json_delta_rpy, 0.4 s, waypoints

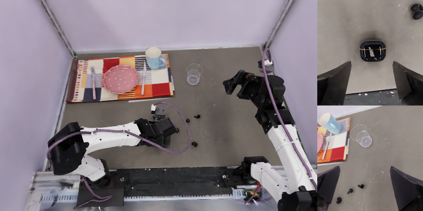R 313 -254 248, 92 20 -33, 6 -92 -38, 89. L 155 74 61, 48 -7 -88, -16 -99 -1, 75. Camera -179 29 951, 50 3 -87, -1 -100 -5

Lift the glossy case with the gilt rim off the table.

{"left": {"position": {"x": 1.0, "y": -4.3, "z": -21.2}, "rotation": {"roll": -0.2, "pitch": -0.4, "yaw": 1.7}, "grip": 0.84}}
